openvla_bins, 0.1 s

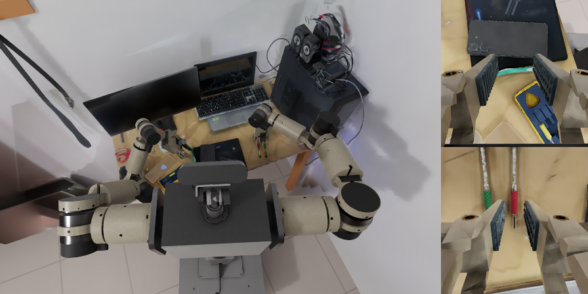R 210 -24 1371, 2 48 88, -100 5 -1, 19. L -151 29 1261, 51 37 77, 9 87 -48, 37. Camera 1236, -2 -49 -87

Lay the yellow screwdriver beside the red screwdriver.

128 128 128 128 128 128 67 123 134 131 133 126 143 122
